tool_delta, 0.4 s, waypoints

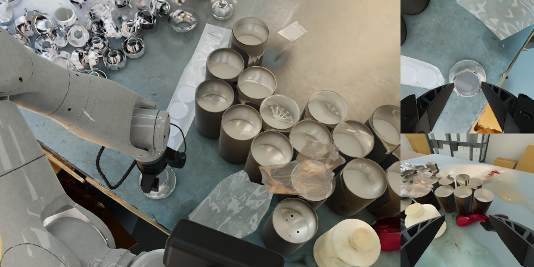R 487 743 89, 0 58 81, 100 -1 1, 89. L -111 934 336, 0 100 0, -12 0 -99, 65. Camera 989, 0 90 44, 100 0 0

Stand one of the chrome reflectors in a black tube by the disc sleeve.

L501498470501500500502
